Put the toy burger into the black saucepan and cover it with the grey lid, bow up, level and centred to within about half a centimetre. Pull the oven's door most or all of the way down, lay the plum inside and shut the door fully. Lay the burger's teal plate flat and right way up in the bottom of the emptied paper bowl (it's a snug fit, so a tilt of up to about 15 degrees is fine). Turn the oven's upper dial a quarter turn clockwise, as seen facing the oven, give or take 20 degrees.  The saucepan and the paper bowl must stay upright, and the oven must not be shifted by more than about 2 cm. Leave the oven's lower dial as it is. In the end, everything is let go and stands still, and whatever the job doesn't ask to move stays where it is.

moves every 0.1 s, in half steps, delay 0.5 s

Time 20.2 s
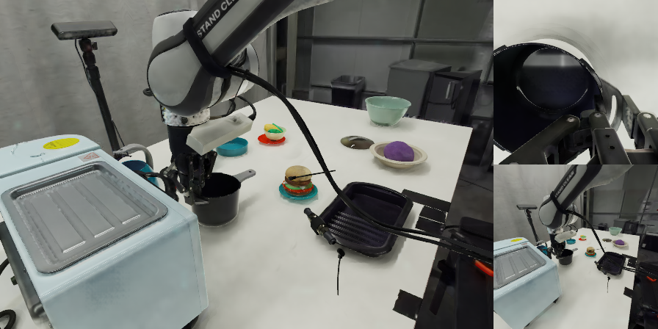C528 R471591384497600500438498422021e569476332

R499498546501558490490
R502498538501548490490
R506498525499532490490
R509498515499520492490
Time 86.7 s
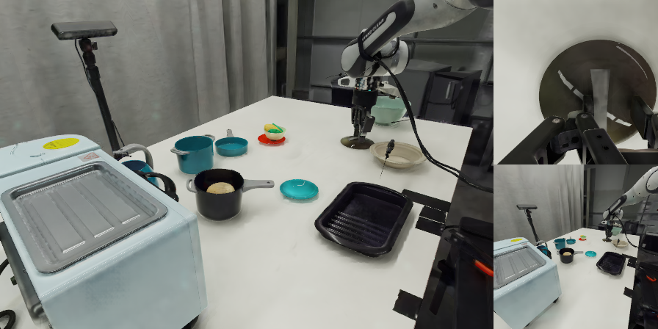C528 R595606494500600497507497400039e616491389

R500504504
hold
hold
hold
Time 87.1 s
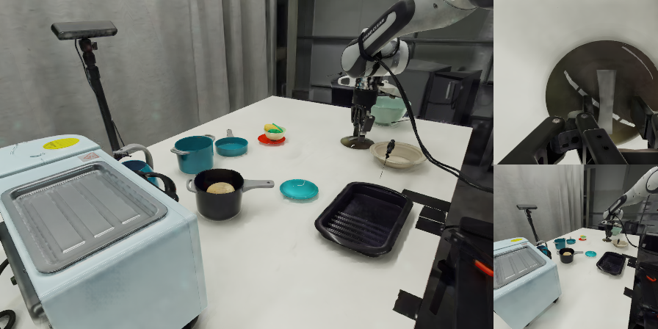C528 R595606496499600499507499400039e616491389

hold
hold
R500498498500500498461
R500498498500500498461
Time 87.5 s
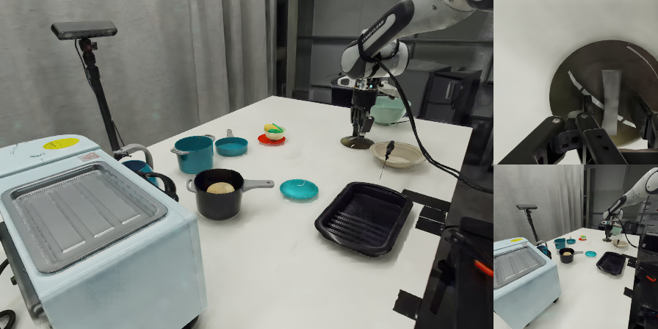C528 R595607497499600500508500400039e616492389

R500498498500500500464
R498498498500500500474
R498498498500500500484
R500498498500500500486
R500480498500500500487
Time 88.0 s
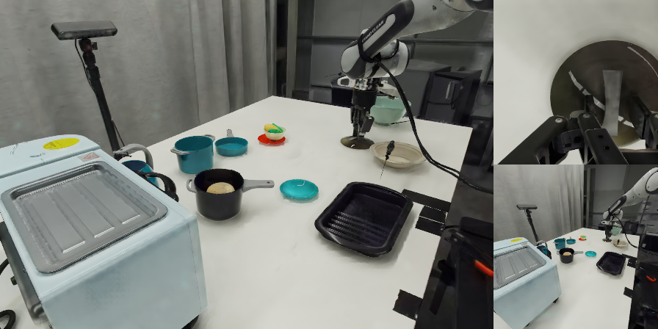C528 R595607497500600500508500400031e616492389

R500462498500500500487
R496422496
R495386489
R483368470
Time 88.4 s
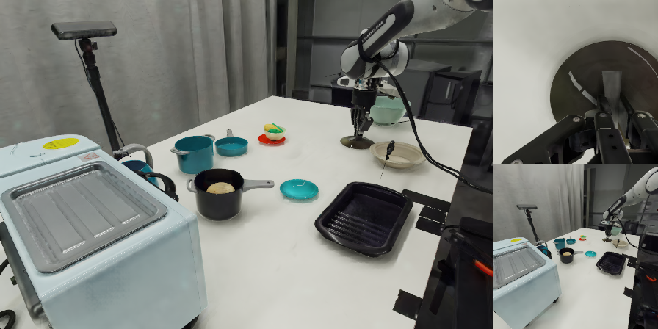C528 R595607497500600500508500400014e616492389

R471364451494502497490
R447388424492502497490
R429412402492502497490
R408444378492502497490
R397466361492504495490
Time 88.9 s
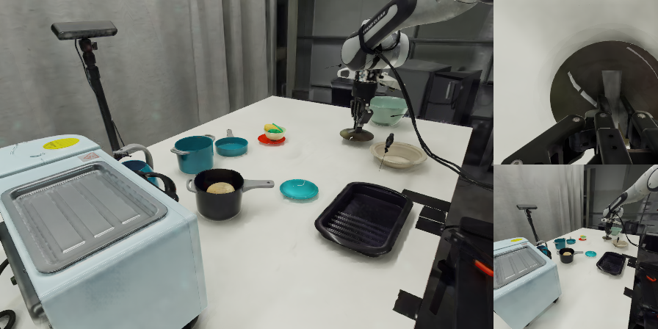C528 R594600499499600502508502400014e616489388

R390478352494504495490
R388482352496504496490
R390484356
R394482359
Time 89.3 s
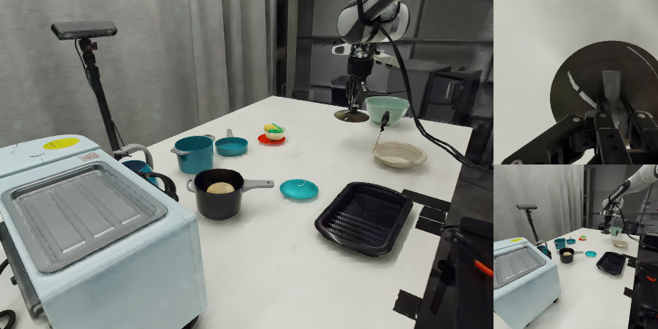C528 R584581494498600503509503400014e614478381

R397482363
R399482365
R399482369
R398482371
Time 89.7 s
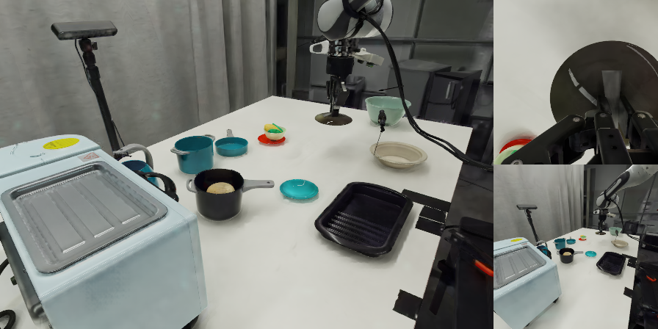C528 R564578476499600500510500401014e608470373

R398484373
R396484375
R396484377
R395484381
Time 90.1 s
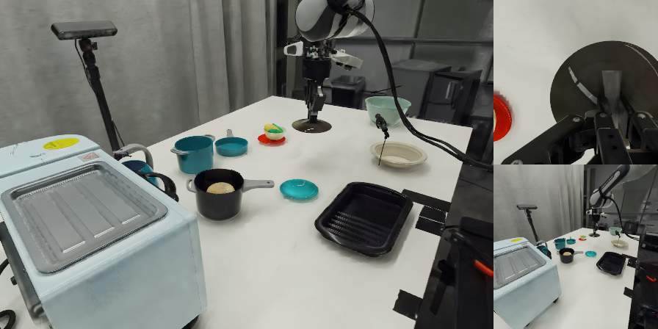C528 R544576457500600499510500401014e603465364

R397486381
R397486383
R393484387
R390482391
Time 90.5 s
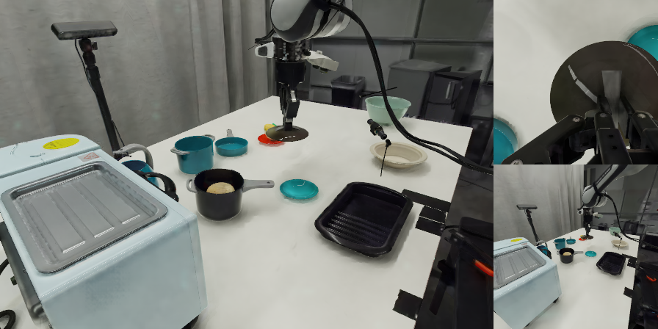C528 R524574439500600499510499401014e599462357

R397486403500506496490
R408492414498506496490
R434498441499506494490
R454502461497506494490
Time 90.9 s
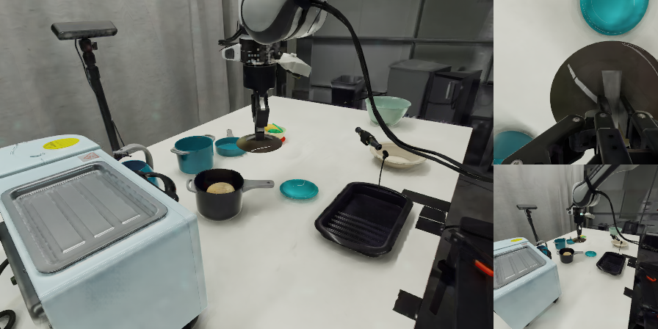C528 R507573422499600500510500401014e594462353

R480502484497504494490
R494502497497504494490
R504502502499504494490
R508502501499504492490
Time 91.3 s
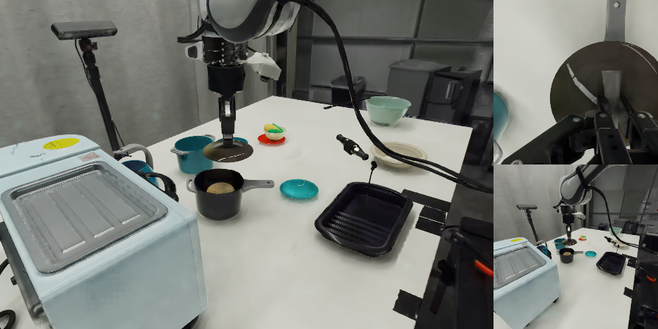C528 R488570404497600501510501401014e589463348

R510502499499504492490
R510502499499504494490
R506502499498504496490
hold
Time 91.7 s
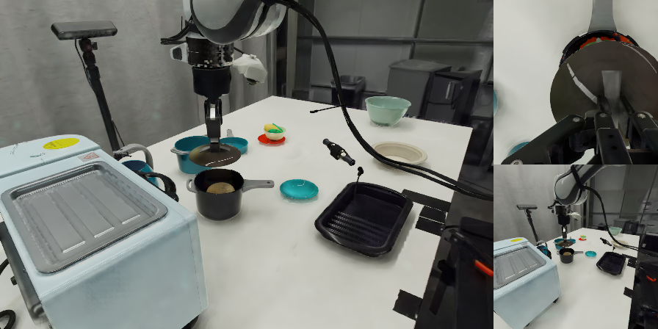C528 R483570400497600501510501400014e586465347

hold
hold
hold
hold
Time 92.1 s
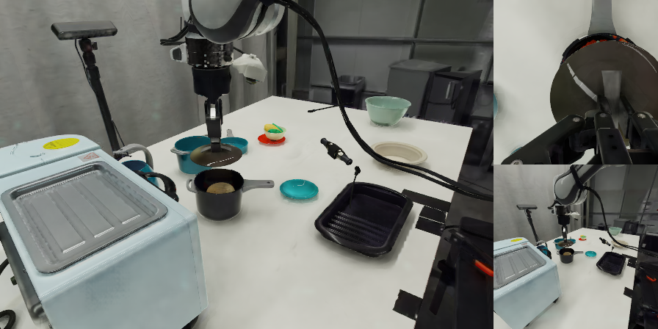C528 R483570400499600500509501400014e585465348

hold
R500520500
R498540502
R498568504
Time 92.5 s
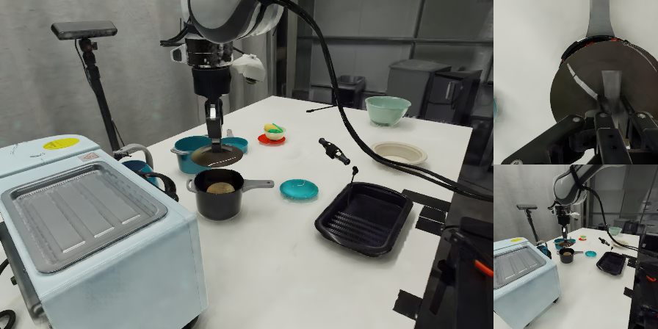C528 R484570400500600500508500400014e585466348

R493590505
R491580507
R493562505
R494538503
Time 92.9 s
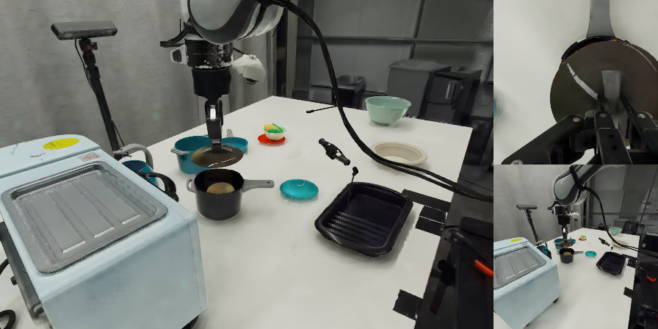C528 R484570400500600500508500400014e585466348

R496520502
R496510502
R498508500
R500508500
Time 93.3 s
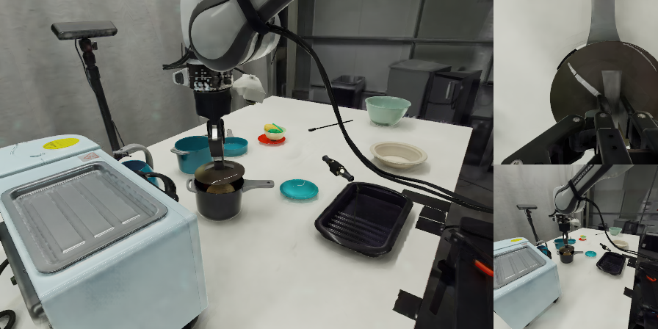C528 R484582400502600499508498400014e582470350

R500508500
R500506500
R500506500
R500506502
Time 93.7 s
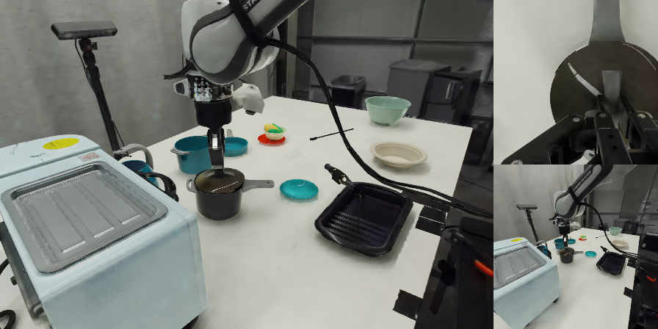C528 R484586400502600499508498400014e580472351

R500506502
R502504500
R506504499
R508504497
R508504497
R508504497
R508504497
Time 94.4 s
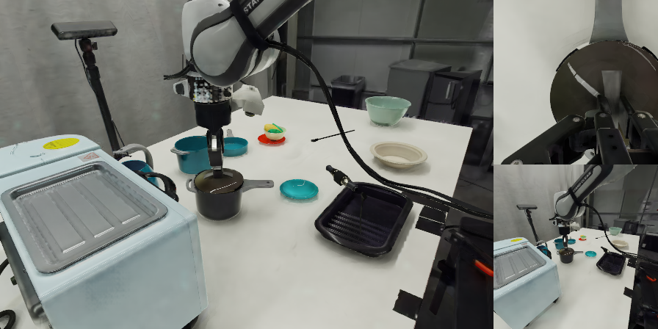C528 R483586401501600500508499400014e580472351

R508504497
R506504499
R504504498
R504504498
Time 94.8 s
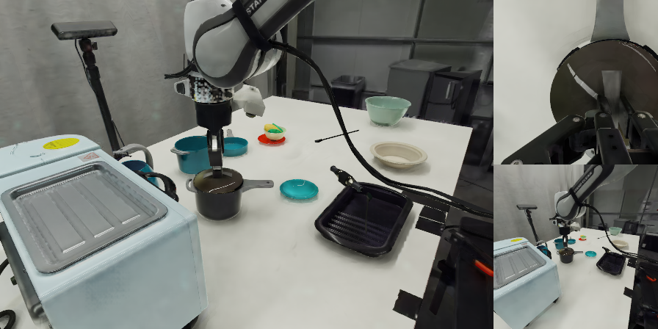C528 R483586401499600501508501400014e581471350

R502504498
R502500498498500498526
R502496500498500498526
R502494500498500498526
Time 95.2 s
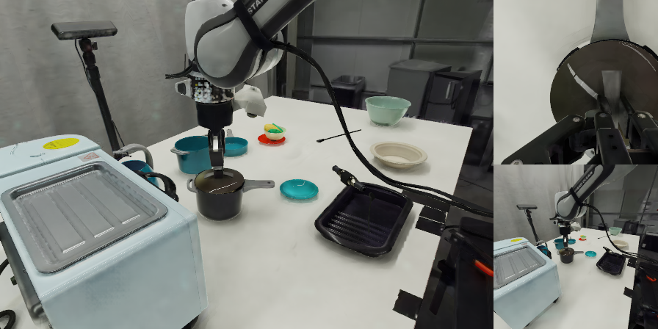C528 R484586400499600500508501400014e581471350

R498488502500500498516
R498468502500500500506
R496446504
R503422506500506500500
R513400509498512500500
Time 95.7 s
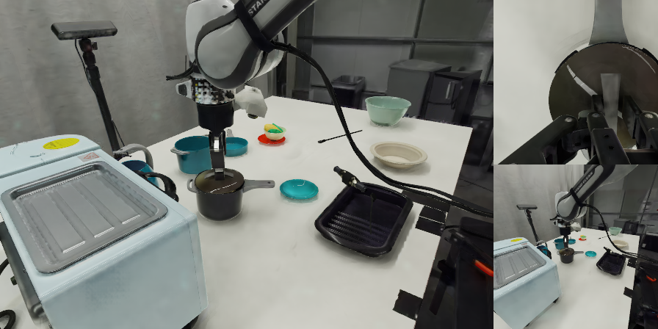C528 R484587400500600500508500400028e581471350

R536406518498524500504
R554424522498536502500
R589462531496556502500
R613490533494574503500
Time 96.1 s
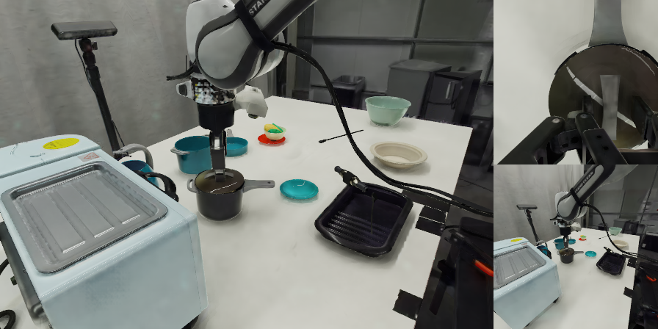C528 R485586400500600500508500400040e582470350

R633510541491588507500
R640520546493596509500
R644520549495600512500
R642520548497602512500
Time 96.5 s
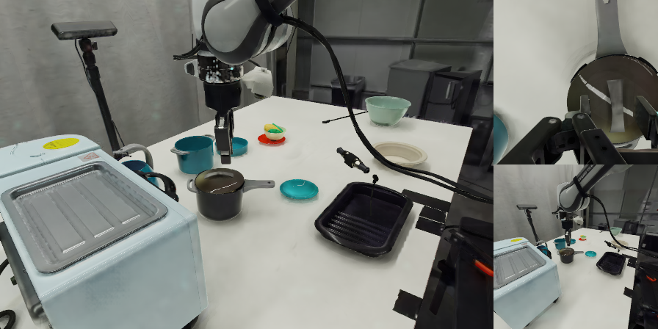C528 R491577404501600502495502400044e586465348

R626514543499596512500
R611508537499588510500
R576498528499566510500
R544490519499550510500
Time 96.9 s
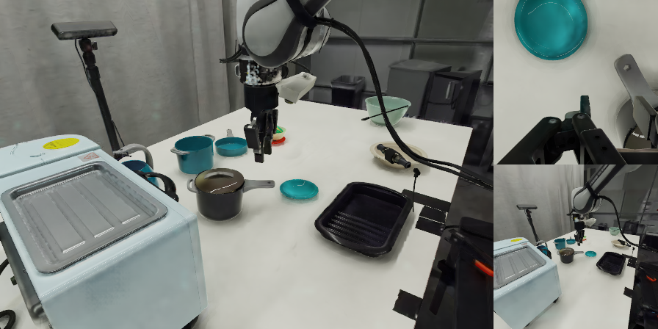C528 R513582413503600499453501412044e593460348

R509482511499530510500
R487476505501516510500
R477474506501508510500
R473474505501504510500
